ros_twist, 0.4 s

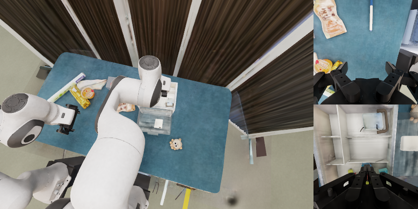R 583 -210 228, 0 -1 -100, -99 -13 0, 1. L 336 150 232, 0 0 -100, -99 -11 0, 85. Camera 330 -305 956, 28 8 -96, 26 -97 0

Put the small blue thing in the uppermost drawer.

right_twist: {linear: {x: 0.002, y: 0.000, z: 0.012}, angular: {x: 0.00, y: 0.00, z: 0.00}}
right_gripper: {position: 0.036}
left_twist: {linear: {x: 0.000, y: 0.000, z: 0.000}, angular: {x: 0.00, y: 0.00, z: 0.00}}
left_gripper: {position: 0.085}
